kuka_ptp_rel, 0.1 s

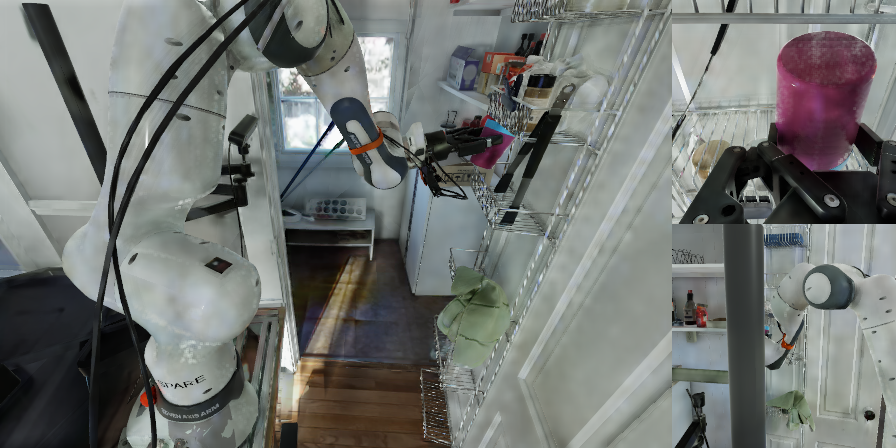R joints 63 23 -15 -112 -119 104 145, 623 413 396, 95 -16 25, 17 99 0, 73. Camera 192 -282 592, 6 84 -53, 100 -6 0

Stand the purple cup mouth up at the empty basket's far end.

PTP_REL {A1 -0.57, A2 0.48, A3 0.22, A4 0.79, A5 0.47, A6 0.57, A7 -0.35}
GRIP(32.4)
